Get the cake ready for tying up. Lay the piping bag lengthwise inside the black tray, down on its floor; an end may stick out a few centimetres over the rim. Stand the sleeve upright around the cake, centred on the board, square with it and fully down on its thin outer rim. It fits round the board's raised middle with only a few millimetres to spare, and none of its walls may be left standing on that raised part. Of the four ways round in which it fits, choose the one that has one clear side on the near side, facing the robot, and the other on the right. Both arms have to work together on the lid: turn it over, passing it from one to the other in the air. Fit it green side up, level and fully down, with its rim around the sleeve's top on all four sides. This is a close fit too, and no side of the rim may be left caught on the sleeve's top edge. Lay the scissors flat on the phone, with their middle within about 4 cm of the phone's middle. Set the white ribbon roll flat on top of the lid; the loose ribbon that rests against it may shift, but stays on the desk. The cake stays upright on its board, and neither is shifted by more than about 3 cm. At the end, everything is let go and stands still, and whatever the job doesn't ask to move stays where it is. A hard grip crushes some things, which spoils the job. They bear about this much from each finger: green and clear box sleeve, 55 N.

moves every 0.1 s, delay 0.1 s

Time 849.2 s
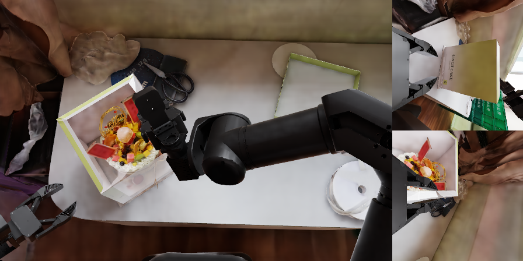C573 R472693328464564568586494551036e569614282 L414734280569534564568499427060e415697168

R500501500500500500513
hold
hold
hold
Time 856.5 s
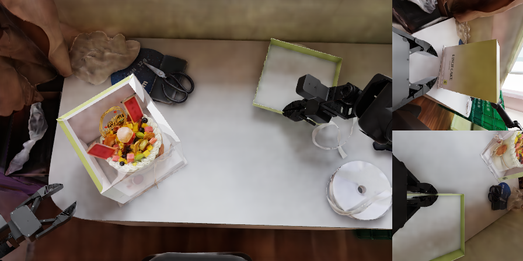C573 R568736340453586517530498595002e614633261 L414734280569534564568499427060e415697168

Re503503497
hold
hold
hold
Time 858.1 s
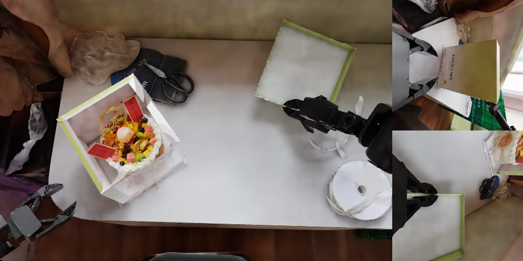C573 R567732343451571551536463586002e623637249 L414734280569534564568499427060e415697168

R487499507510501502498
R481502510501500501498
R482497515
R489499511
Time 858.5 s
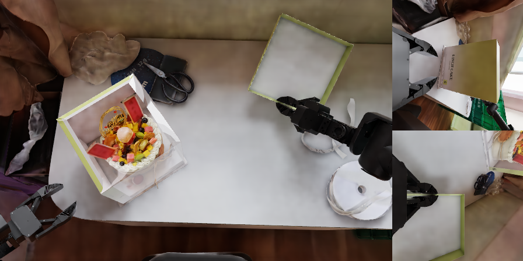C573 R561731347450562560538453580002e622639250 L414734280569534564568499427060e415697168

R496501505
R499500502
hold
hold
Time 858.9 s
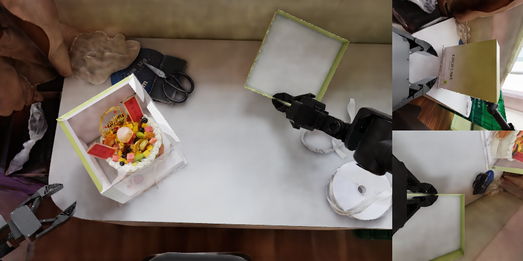C573 R560730349450562560538453580002e621639252 L414734280569534564568499427060e415697168

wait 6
R499496498501499500498 L499487496
R498490496502498499498 L499474492501500499500
R496482493504497499498 L498453486503500499500
R494477491504496499498 L498438481503499498500e497474473
R493471488506495499498 L500428484502501498500e489470476
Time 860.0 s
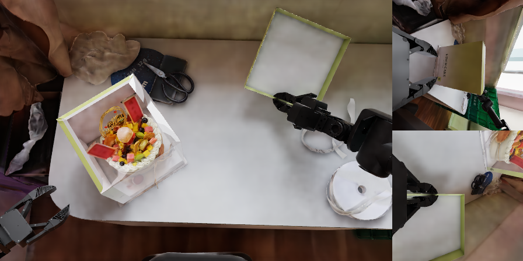C573 R559726347450561561535449579002e623637249 L414719276569530565569499427060e414693164

R491466486507494499498 L503426488501504497500
R489465482508492498498 L508424502500507497500
R488465480510491497498 L511426513499509497500
R487466477511491498498 L519429526498511497500
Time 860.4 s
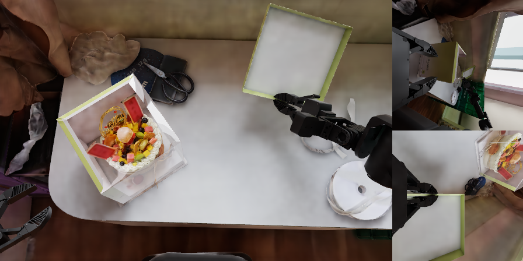C573 R556713342446556563524439576002e627636239 L416688274576525560563494423060e405683161

R486468476512490498498 L523434534497512497500
R486469475512489497498 L539445536496512497500
R485469474512489497498 L550456537495510496500
R484468474513489498498 L563472532494509496500
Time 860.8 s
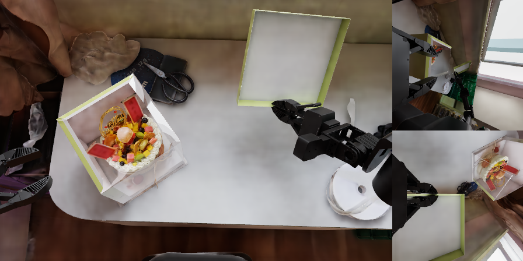C573 R551701332440550563510426567002e631640226 L430663288586523546550485415060e383675181

R484468473513489498498 L568483530493507496500
R486470474513489497498 L572492526493506496500
R486470475513489497498 L572497524493505496500e479456550
R488474479511491497498 L563501519493504497500e484448545
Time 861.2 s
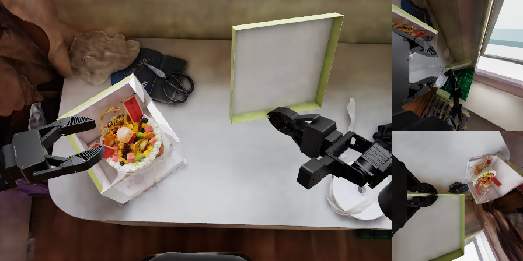C573 R545689322433542561495415553002e632646214 L459656299591521536541473413060e371661203

R489478482509492498498 L552503516495503498500
R491483486507494499498 L543503515496502498495
R494487489505496499498 L538505512495502499495
R496492493503497499498 L544506515494503499500
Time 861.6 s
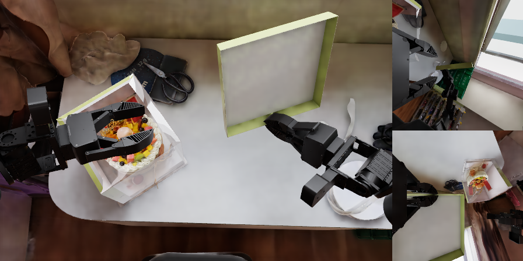C573 R541682315428537559488410542002e632649209 L481655305593519531536466413058e370635222

R498496497 L552505518494503498500
L546505515495503499500
L536504511496502499500
L518501507
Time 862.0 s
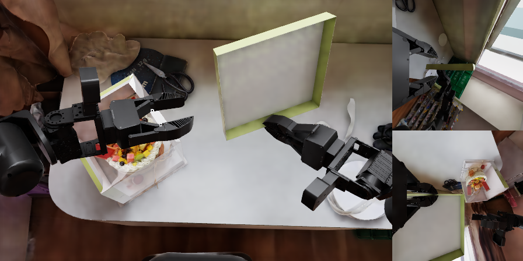C573 R540680314427537558486410540002e632650208 L498655310595519526532459415056e379615241

L506501501
hold
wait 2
L504499502
L509499504
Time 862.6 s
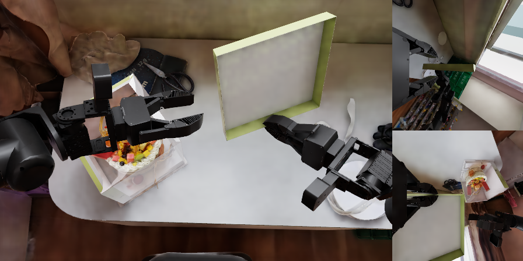C573 R540680314427537558486409540002e632650208 L503656312595519526532458415056e383613247

L516500505
L521501507
L520501507
L517500507499500501500
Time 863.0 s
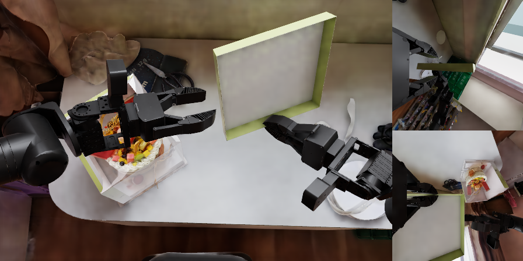C573 R540680314427537558486409540002e632650208 L509656314595519526532458415056e387611251

L512500505
L509500503
L504500503500500500460
L501500501500500499460
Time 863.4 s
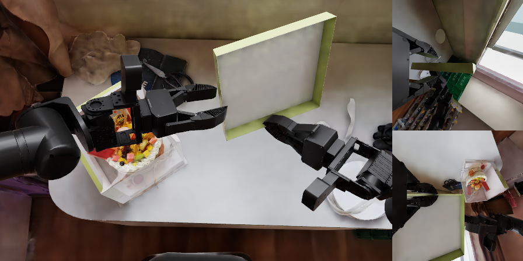C573 R540680314427537558486409540002e632650208 L515656315595520526532457415052e392609256

L500500500500500499460
L500500500500500500470
L500500500500500500475
L500500500500500500475
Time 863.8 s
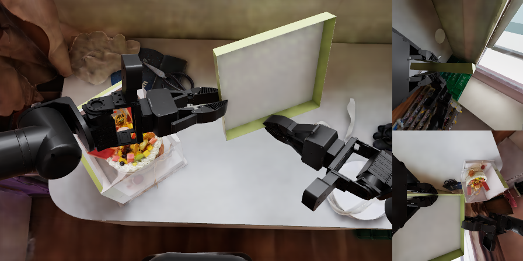C573 R540680314427537558486409540002e632650208 L515656316595519526532457416026e392610256

L500500500500500500475
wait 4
R500500500500500500534
R500500500500500500534
R500500500500500500526
R500500500500500500510
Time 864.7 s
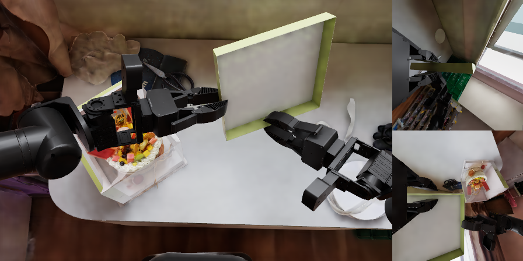C573 R540680314427537558486409540028e632650208 L515656316595520526532457416026e392610256

hold
hold
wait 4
R505497495
R511494490
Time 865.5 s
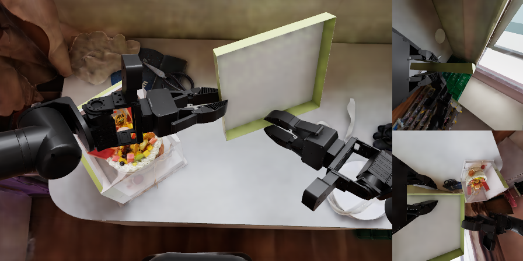C573 R541680314427537558486409540033e632651207 L515656316595520526532457416026e392610256

R522491485496501501500 L492500497506498504490
R529490481492501503500 L484500494511497507490
R526498493483502505500 L473499489519495511490
R519508505475502506500 L465500486525493515490
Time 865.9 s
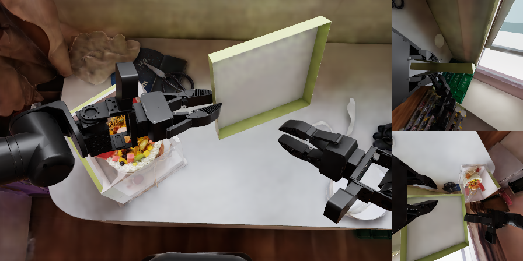C573 R547677307426539555488412545033e630655197 L512656315593522530536466413026e389609253

R515512509474501506500 L461499483526493516490
R516513509473502506500 L460499483527493517490
R516514508473502506500 L461498483527492517490
R515513508473501506500 L463498483527493516490
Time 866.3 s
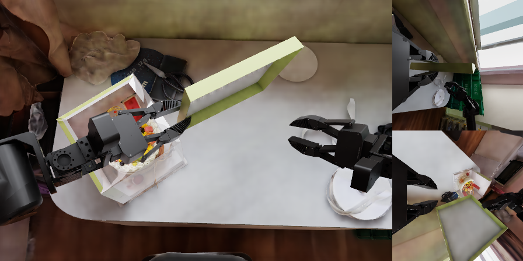C573 R554680308421548537499438579033e632650206 L494657309581526552549518415026e376618233

R515514508472501506505 L469497486522495513490e479613451
R515514508473502506505 L475496490518496509490e501644462
R515515508474502506505 L477492491518497509490e516612462
R515515507474501506500 L471495492517496509490e520564454
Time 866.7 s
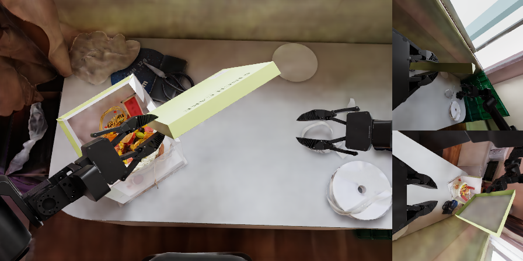C573 R559684310415549518505473596037e632644217 L481657305573522564546553429026e370655213

R512513506479501504500 L469502492516497510490
R510510505485502502500 L468507492514498511490
R506506502492501501500 L463510492514500513490
R503504501 L458510494515500515490
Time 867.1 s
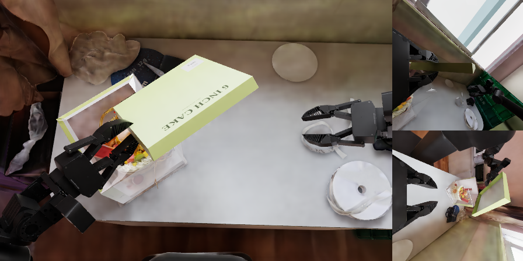C573 R563688312411546506507499600039e632640225 L468656302569515571537577448026e377673193

R501503500 L454512496515500516490
R501502500 L454511497515502516490
R501502500 L450511498515502516490
L447511498516502517490
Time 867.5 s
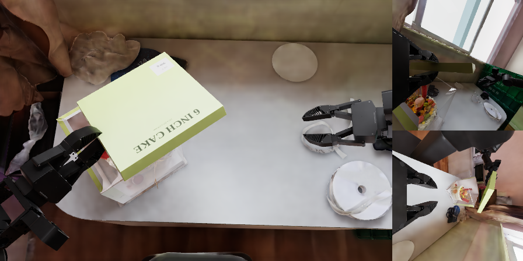C573 R563688312411546506507501600039e631639226 L451660300569512572516594469026e384676179

L452518499514502516490
L459523500512501513490
L476525501507500507490
L490525502
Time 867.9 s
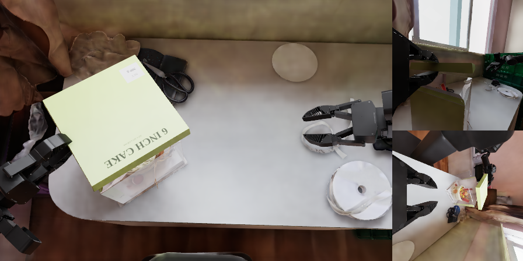C573 R563688312411546506507501600039e631639226 L434668299569512572495599488026e385678179

L499520501
L500515500
L500507500
hold
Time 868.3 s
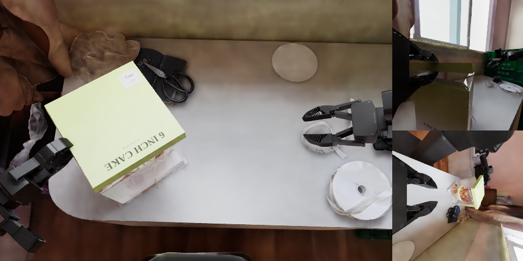C573 R563688312411546506507501600039e631639226 L433676300568512572494599489026e387680178

hold
hold
L500502500
L499504500500501499490
L499507500
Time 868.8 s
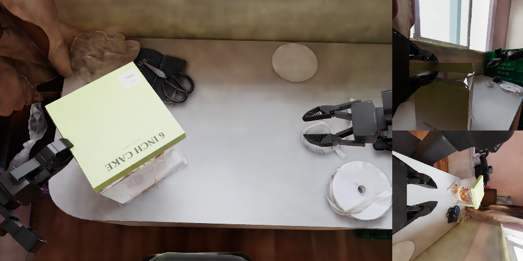C573 R563688312411546506507501600039e631639226 L432676299569511572495599489026e387681178

L500509500
L500509498
L499508497
L498505497501500500490
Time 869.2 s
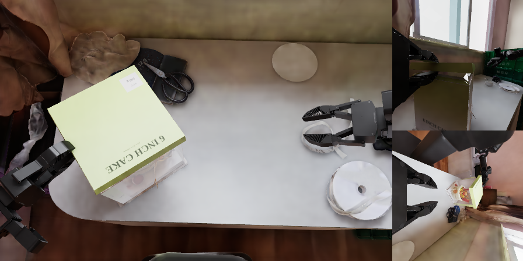C573 R563688312411546506507501600039e631639226 L432680299569511571495599489026e388681178

L498503496
L499503498502500501490
L499504499503500503490
L499504500503500502490
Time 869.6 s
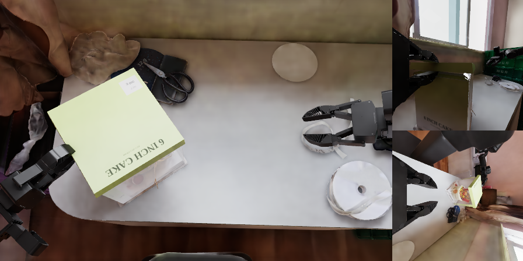C573 R563688312411546506507501600039e631639226 L432681298569510571494599491026e389682178

L499504500
L499504501501500499490
L499503501
hold
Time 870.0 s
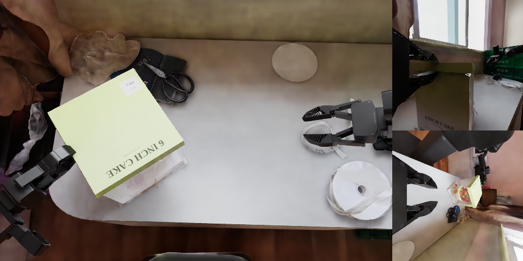C573 R563688312411546506507501600039e631639226 L431683298569509572493600494026e390684178

hold
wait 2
R506504500498505498500 L500499500500500500514
R512509501496510496500 L500499500500500500508
R520512501493516494500 L500499500500500500506
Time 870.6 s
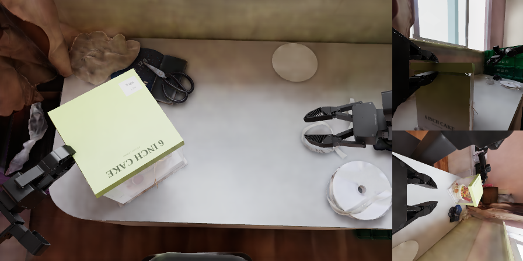C573 R565690312413548509512504599039e632640223 L431683298569509572493600494029e390684178

R525515500491520491500
R527516500490522490500 L498499498
R527516501490523490500 L496499496500499500500
R529517501490523490500 L492501493500498500500
